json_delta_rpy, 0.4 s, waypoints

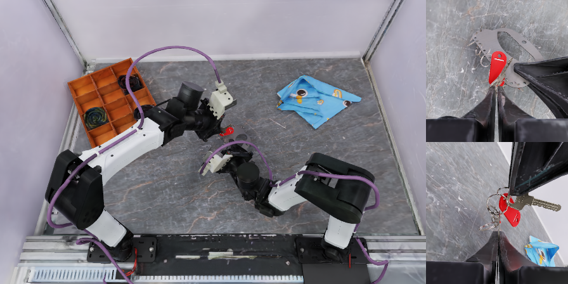R 301 -17 113, 90 43 -10, 35 -55 76, 2. L 323 20 160, 39 -66 -64, -86 -51 0, 1. Camera -164 2 955, 49 4 -87, 1 -100 -4

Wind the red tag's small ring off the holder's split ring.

{"right": {"position": {"x": 0.6, "y": -2.7, "z": -6.0}, "rotation": {"roll": 1.9, "pitch": 2.5, "yaw": -1.3}, "grip": 0.00}, "left": {"position": {"x": -3.8, "y": 2.1, "z": -1.8}, "rotation": {"roll": 0.6, "pitch": 1.0, "yaw": -0.3}, "grip": 0.00}}
